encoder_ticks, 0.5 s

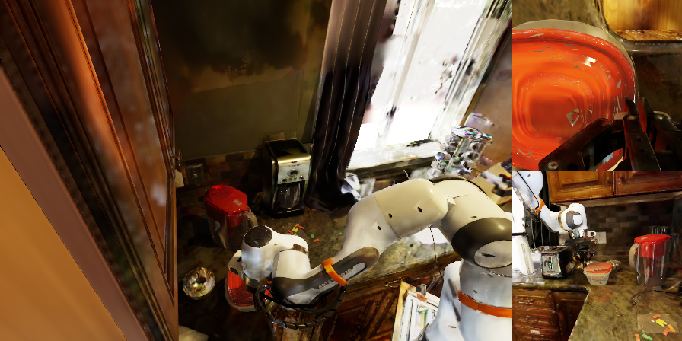R joints 14 11 11 -119 -8 131 -19, 538 230 106, 3 -3 -100, -74 67 -4, 7. Camera 303 596 922, 45 -70 -56, -84 -54 0
2203,2175,2171,699,1958,3544,1832,7

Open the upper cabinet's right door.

2203,2163,2172,702,1962,3530,1830,22
